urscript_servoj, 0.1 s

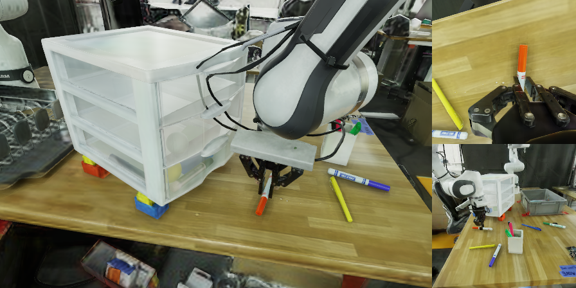R joints 42 36 -17 -123 22 156 57, 510 213 24, -1 0 -100, 77 64 -1, 14. Camera 182 519 415, 75 -39 -54, -45 -89 3
servoj([0.7374, 0.6212, -0.3030, -2.1485, 0.3776, 2.7199, 0.9965])
rq_move(213)

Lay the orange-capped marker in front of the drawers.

servoj([0.7253, 0.6454, -0.2921, -2.1319, 0.3831, 2.7278, 0.9839])
rq_move(171)
